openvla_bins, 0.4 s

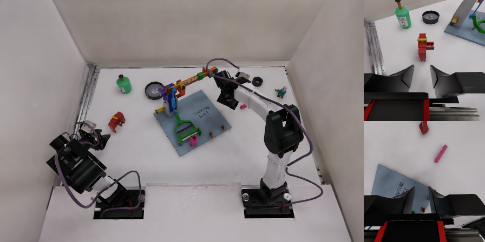R 223 -84 1025, 30 -2 95, 84 47 -26, 38. L -361 56 987, 46 -60 65, 88 41 -24, 50. Camera 950, -1 -50 -87

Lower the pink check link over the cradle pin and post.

150 123 144 139 167 169 103 128 128 128 129 129 128 134
